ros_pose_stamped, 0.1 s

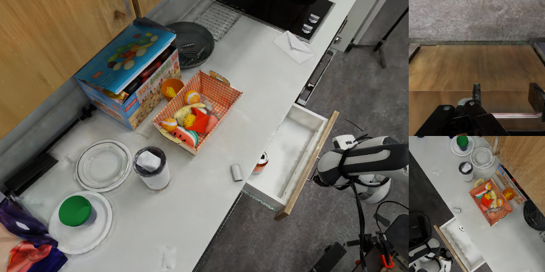R 481 -181 66, 21 4 -98, -29 96 -3, 53. Camera 514 348 1004, 34 -29 -89, -64 -77 0
pose: {position: {x: 0.4814, y: -0.1808, z: 0.0658}, orientation: {x: -0.146, y: 0.983, z: 0.003, w: 0.109}}
gripper: {position: 0.0530}

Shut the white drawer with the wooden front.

pose: {position: {x: 0.5588, y: -0.1558, z: 0.0658}, orientation: {x: -0.144, y: 0.980, z: 0.018, w: 0.134}}
gripper: {position: 0.0532}
